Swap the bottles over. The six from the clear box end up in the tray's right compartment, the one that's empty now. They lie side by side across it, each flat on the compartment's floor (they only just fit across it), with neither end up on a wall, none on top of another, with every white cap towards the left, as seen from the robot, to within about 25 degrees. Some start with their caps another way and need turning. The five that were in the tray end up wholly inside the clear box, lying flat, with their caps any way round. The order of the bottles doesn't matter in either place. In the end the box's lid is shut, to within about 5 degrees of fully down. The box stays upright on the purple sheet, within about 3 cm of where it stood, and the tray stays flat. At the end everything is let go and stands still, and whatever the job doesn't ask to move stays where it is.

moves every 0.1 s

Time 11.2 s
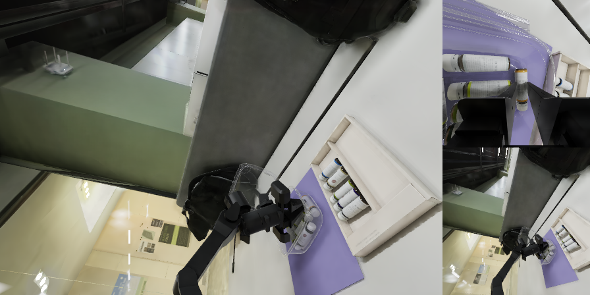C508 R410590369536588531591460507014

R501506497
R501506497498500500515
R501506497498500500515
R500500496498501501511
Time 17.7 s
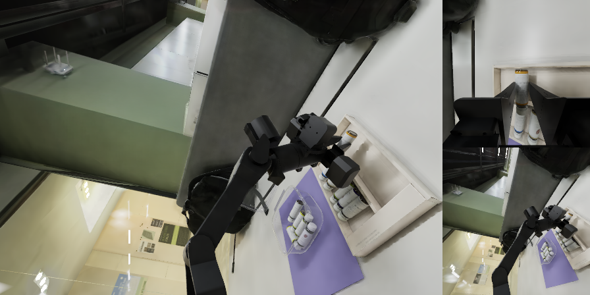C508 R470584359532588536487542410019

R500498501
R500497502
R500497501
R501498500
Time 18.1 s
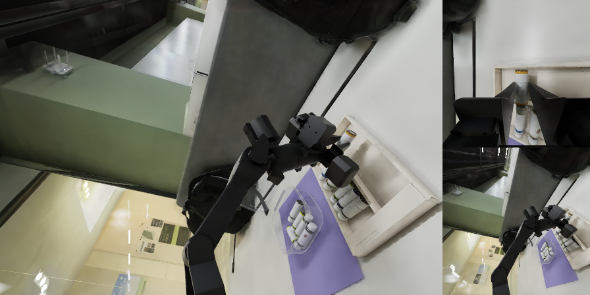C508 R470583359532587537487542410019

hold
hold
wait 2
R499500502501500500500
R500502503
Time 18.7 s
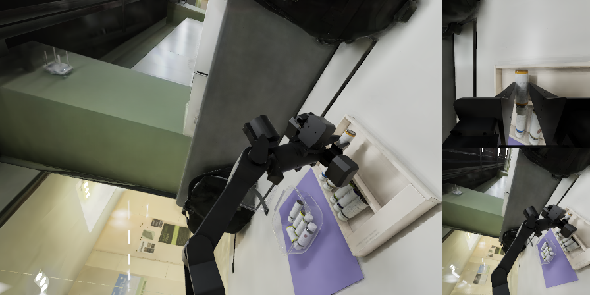C508 R470583360533587537487543411019

R499507502
R499511501
R500512500
R500511501
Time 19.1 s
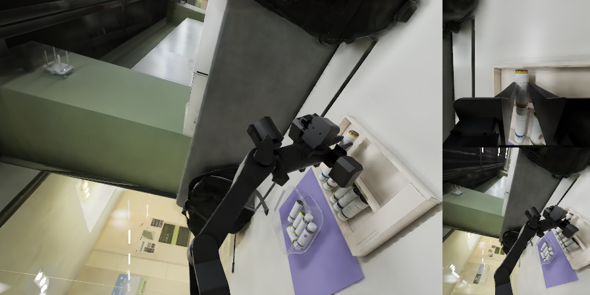C508 R470586360533586538487544411019

R500507500
R499504499
R499504499
R499503499
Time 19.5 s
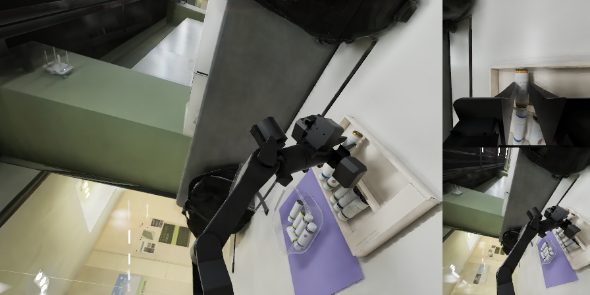C508 R470587360533587537487543411019

R500500500
hold
hold
R500507501
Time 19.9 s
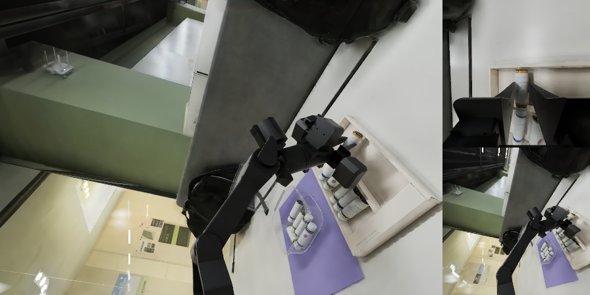C508 R470587360533587537487543411019

R500514501501500500500
R499512500501500501514
R499506499500500501510
R500496500500500500505
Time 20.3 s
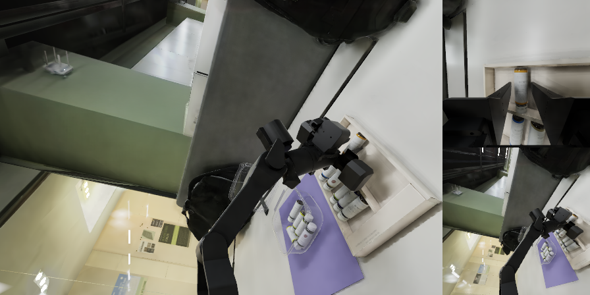C508 R469591360532587538487544411029

R501491499500500500495
R501485499
R501481499
R482479498498498502500
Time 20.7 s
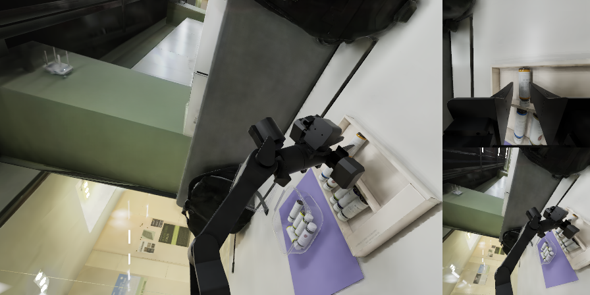C508 R469585360532587538487543411027

R464480495496496503500
R445482493493494506500
R437482491492494507500
R433483489492494508500
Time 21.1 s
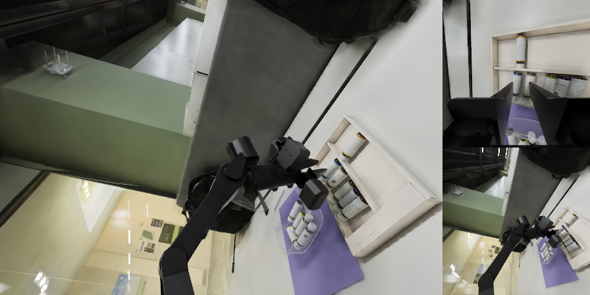C508 R448577358522592532491534407027

R430486490493493508500
R429492489493492508500
R429495488494492508500
R432502488495492508500
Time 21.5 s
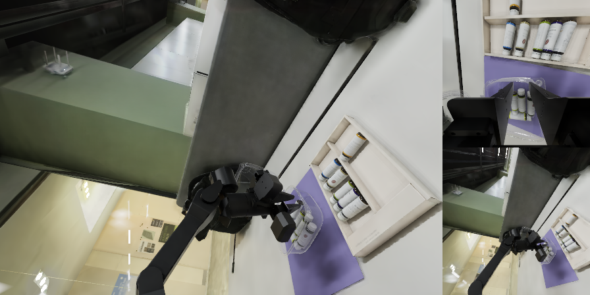C508 R420574355509596525498525403027

R435506488495493508500
R447509489496495507500
R457510490497496505500
R476507494499497503500
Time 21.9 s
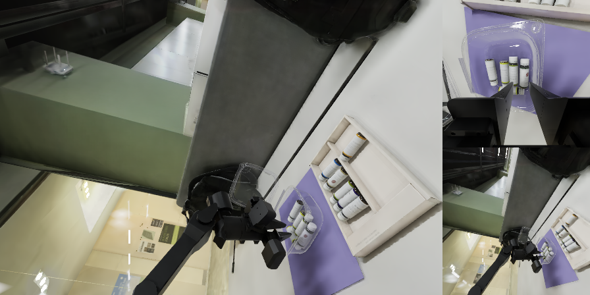C508 R400577352499598521503521402027

R489503497
hold
hold
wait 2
R502506505499499500500
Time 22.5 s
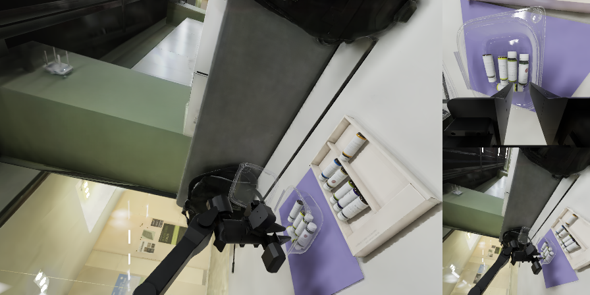C508 R398578352498598521503521402027

R502511510498498500500
R502519514497498500500
R501522515496499500500
R500521512
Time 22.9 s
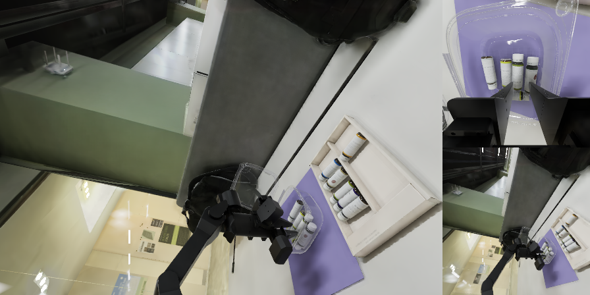C508 R399585357498599517505517402027

R499517509
R500512506
R500508503
R500505502
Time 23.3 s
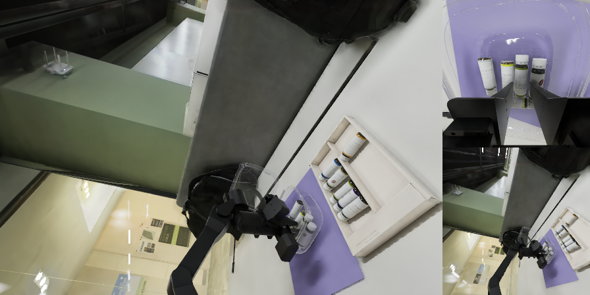C508 R399589359497599516505517402027

R500503502
R500500506502500500500
R500500508503500500500
R499504507503500500500
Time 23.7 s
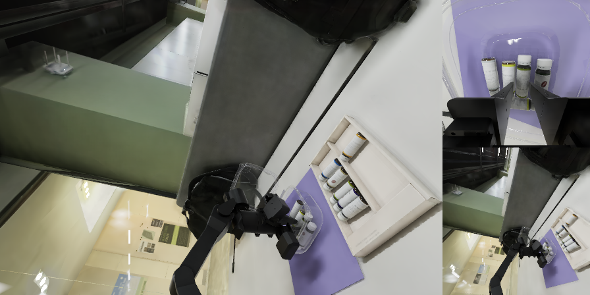C508 R399590361498598519505519402027

R499508504
R500508501
R500509499
R500508499
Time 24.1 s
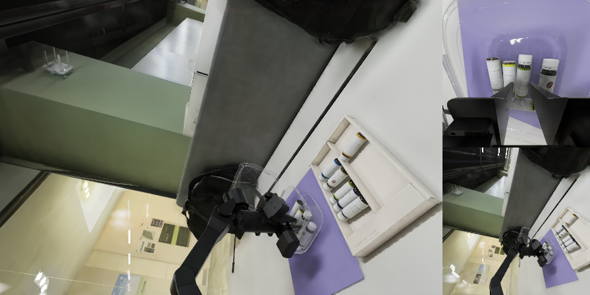C508 R399590363498598522505522403027

R500507498
R500507497499500500494
R500508496498500500494
R500507497498500500489
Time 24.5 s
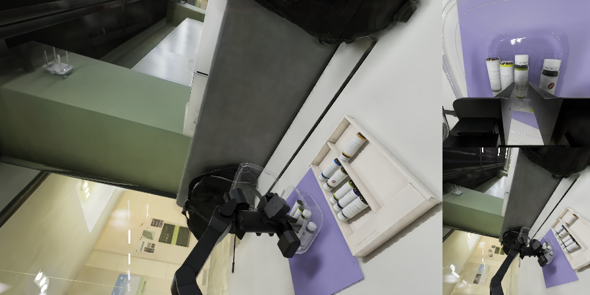C508 R399591363498598522505522403020

R500506498499500500489
R500506497499500500494
R500506497498500500490
R500506497498500500494
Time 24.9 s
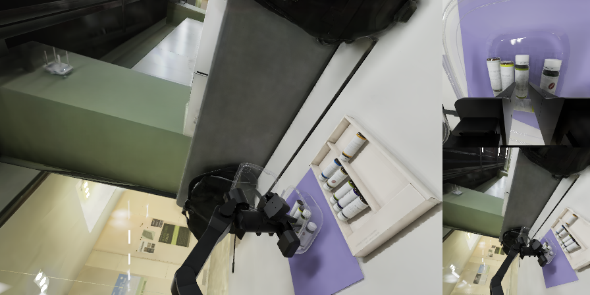C508 R399590363498597522505522403018

R500506497499500500494
R500507496498500500494
R500506497498500500504
R500506497
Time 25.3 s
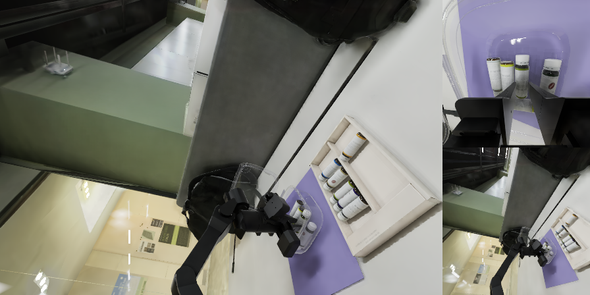C508 R399590363498597522505522403017

R500507497
R500507496
R500506496498500500514
R500506497498500500508
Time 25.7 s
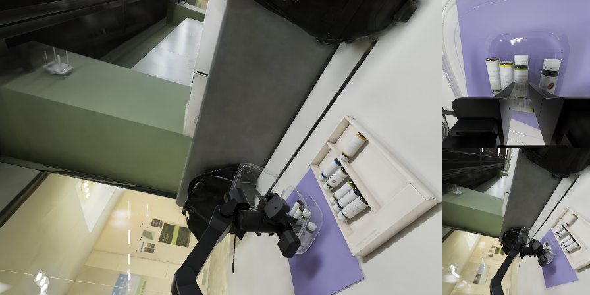C508 R399592362498598521505521402026

R500507497
R500502499500500500495
hold
hold
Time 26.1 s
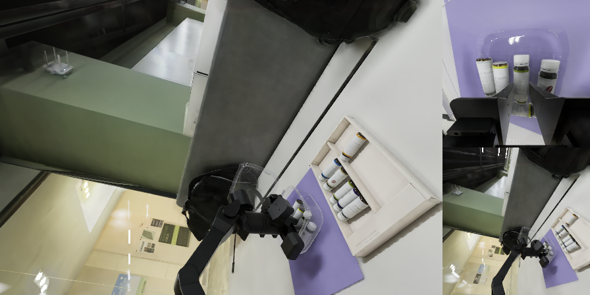C508 R399593362497598520505520402023

hold
hold
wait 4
R500499500500500500494
R500500500500500500494
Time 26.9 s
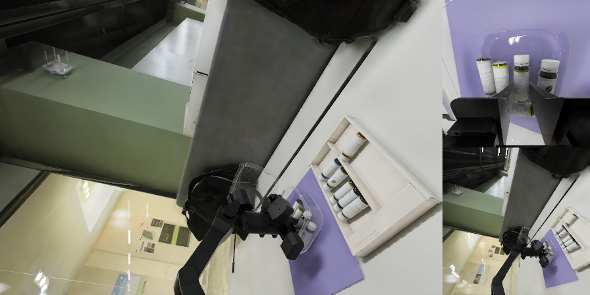C508 R399593362497598520505520402023

R500500500500500500489
R500500500500500500489
R500500501500500500489
R500500500500500500490
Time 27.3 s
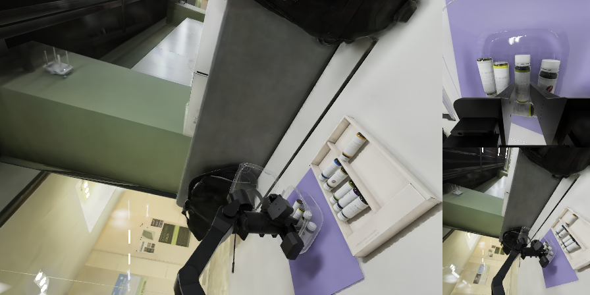C508 R399593362497598520505520402019

R500500500500500500494
R500500500500500500494
R500500500500500500494
R500500500500500500504
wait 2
R500495499
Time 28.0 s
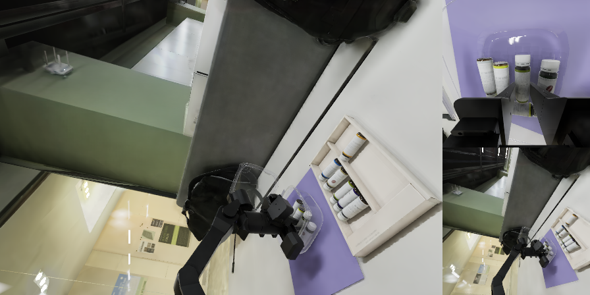C508 R399593362497598520505520402019

R500490498
R500482496
R501478494
R501471491
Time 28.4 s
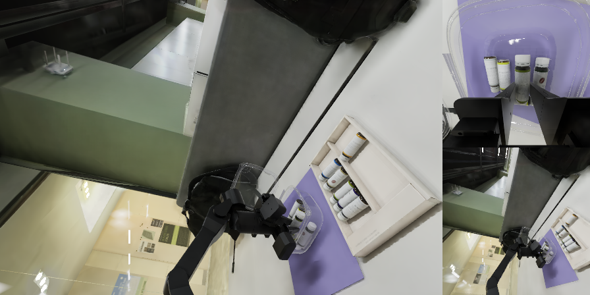C508 R399586360497598520505520402019

R502467488
R512471490501488496500
R524479493502475493500
R535487496503463489500
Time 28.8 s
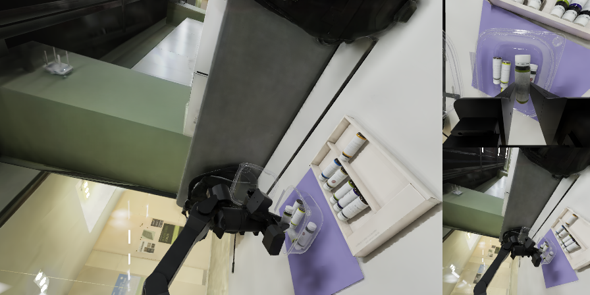C508 R405575357498598521528521406019

R539490497504458487500
R543494499504454485500
R545495499504452483500
R546498500504450482500
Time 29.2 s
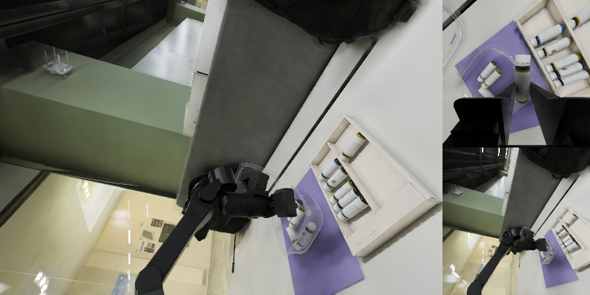C508 R420573357501596526582515445019

R547501501504449481500
R547505501503449479500
R546508500503449478500
R545510501503450478500
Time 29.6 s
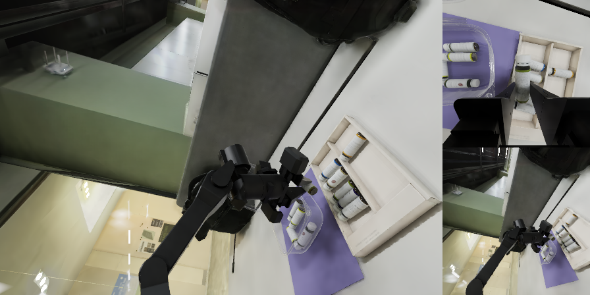C508 R437575357504594533599491513019

R545510501503450477500
R545512500503452476500
R543512501503453476500
R541511501502457476500
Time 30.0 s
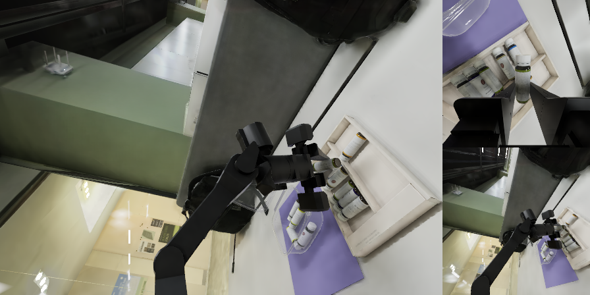C508 R453580355506591541563464569019

R539510501502460477500
R532508501501467480500
R526507501501473484500
R515504501500484491500
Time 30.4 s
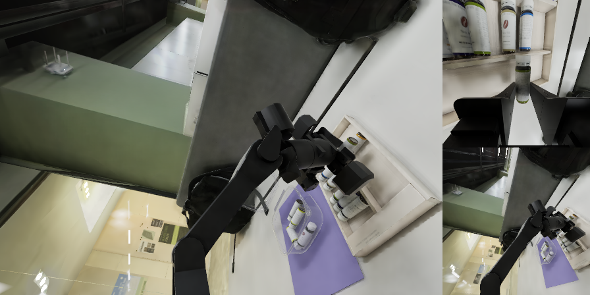C508 R464585354508588546517453587019

R507501501501493496500
R503500500
hold
hold
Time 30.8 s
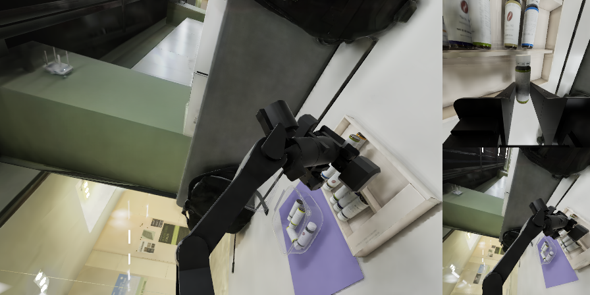C508 R465585354508588547514453587019

hold
R499500500
R498501500500499500500
R499505501
R500509501
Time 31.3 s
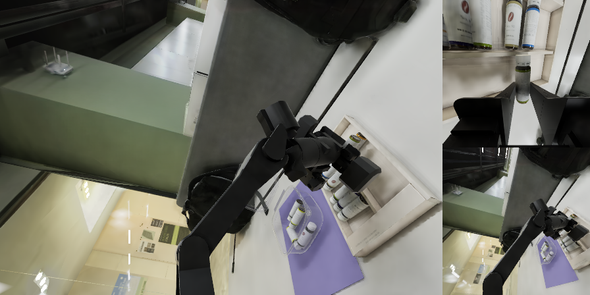C508 R465586354508588547513452587019

R500511500
R500510500
R500506500
R500502500
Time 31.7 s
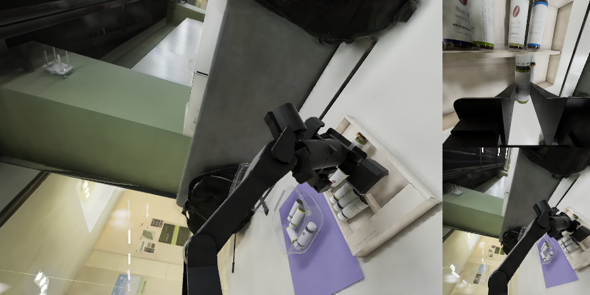C508 R465589354508588547513453587019

hold
hold
R500506501
R500512501
R500509500499500500514
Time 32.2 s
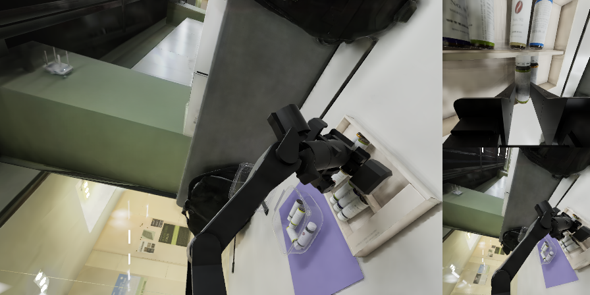C508 R465592354508588547513452587021

R500504500499500500510
R501496500500500500506
R500493500500500500495
R499487499
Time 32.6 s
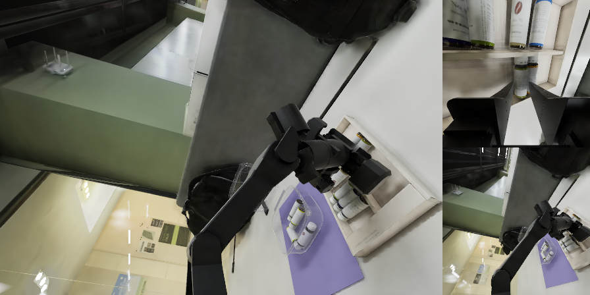C508 R465590354508588546513453587027

R500482499
R485481500499506506500
R470481502498512513500
R454483503495519519500
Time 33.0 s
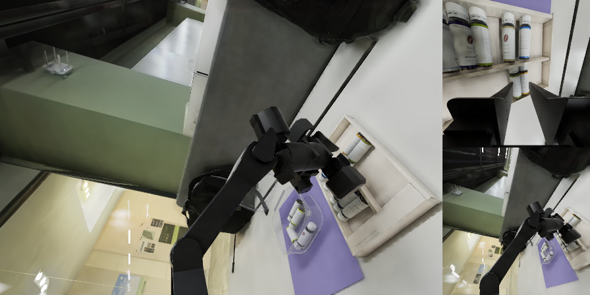C508 R457583355503590544527457586027

R447483503494522521500
R441484503493525523500
R436487503492526524500
R434490503490528524500
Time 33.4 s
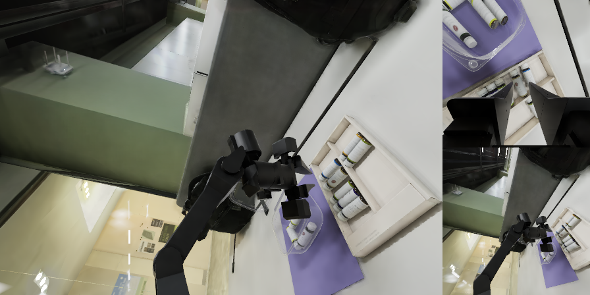C508 R434575358489593535566480573027

R432492503489529523500
R430498503488529522500
R429503502487528522500
R431507502487527520500
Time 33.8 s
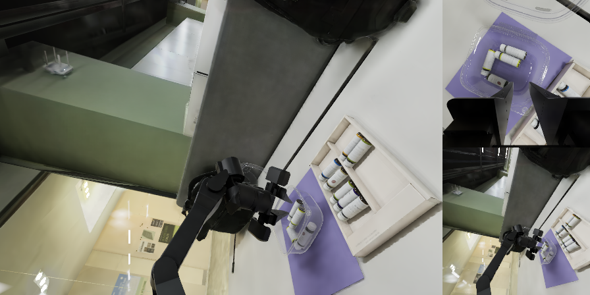C508 R411574361477593528589509545027

R433509502486526518500
R445509502488522514500
R455507502490517512500
R475505501494510507500
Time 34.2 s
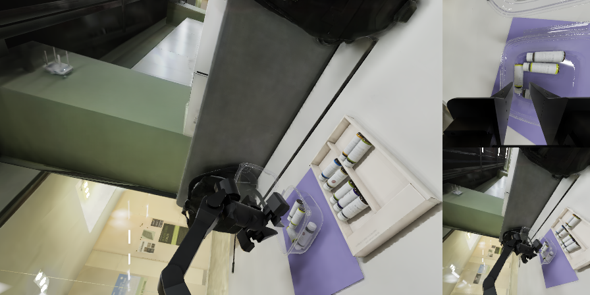C508 R390577363466592522594532513027

R488502501498505503500
R498501500
hold
hold
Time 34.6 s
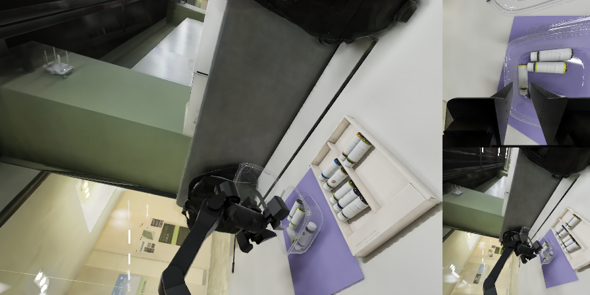C508 R387578363464591521593535508027

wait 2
R499503498499499500500
R495505497499497500500
R496511499
R498516500
R499522501
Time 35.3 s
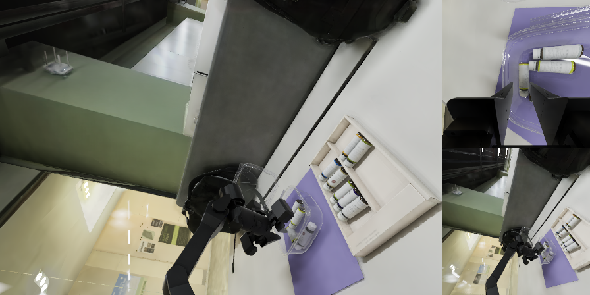C508 R386583362464591520593535510027

R498524500
R499521501
R499517500
R500511501
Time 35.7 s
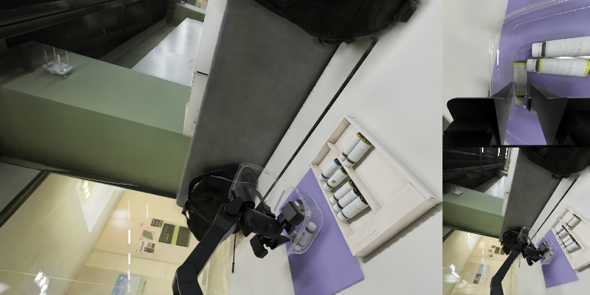C508 R385590362464591520593535510027

R501508500
R501504500
R500502500
R500501500500500500494
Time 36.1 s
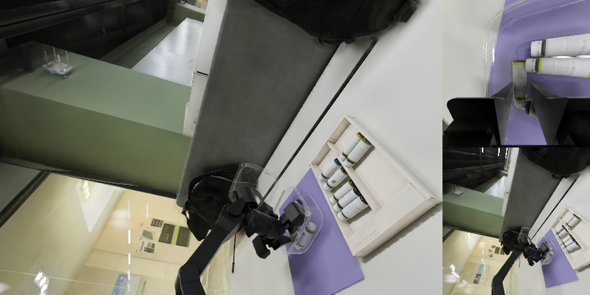C508 R385592362464591520593535510026

R500501500500500500494
R500501500500500500489
R500501500500500500489
R500501499499500500494
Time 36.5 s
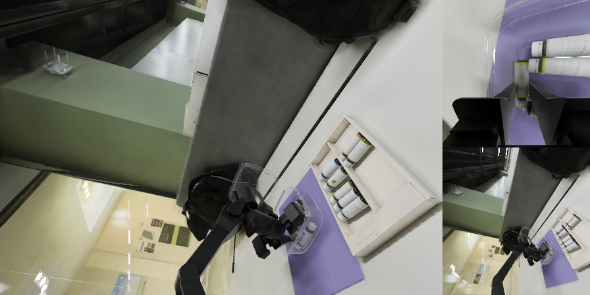C508 R385592362464591520593535510020

R500501499499500500490
R500500500500500500494
R500500500500500500494
R501500500500500500494
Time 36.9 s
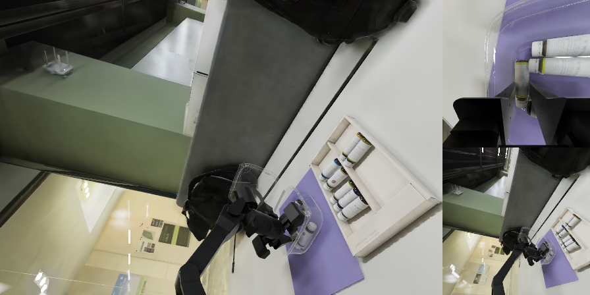C508 R385592362464591520593535510020

R500496500500500500504
R499490500
R500482500
R501475500
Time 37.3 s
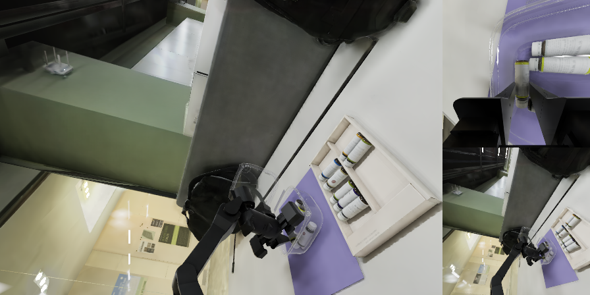C508 R385589362464591519593535510020

R501467500
R501463500
R516468498498510498500
R532476496496520497500
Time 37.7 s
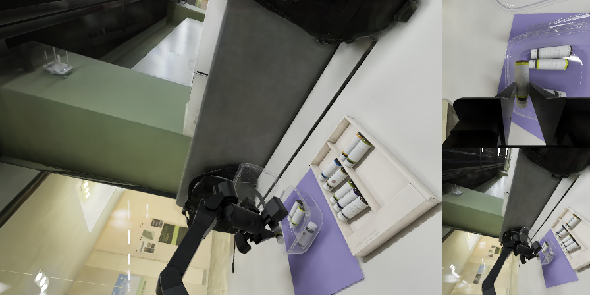C508 R389576361467592520594533502020

R547485495494530496500
R555489495494535495500
R560495494494539496500
R564498493495542496500
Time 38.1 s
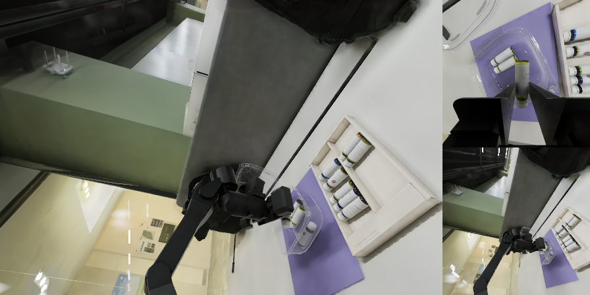C508 R412573358485596523585524454020

R565502494497543497500
R566505494499544497500
R566510494501545497500
R565514494502544497500
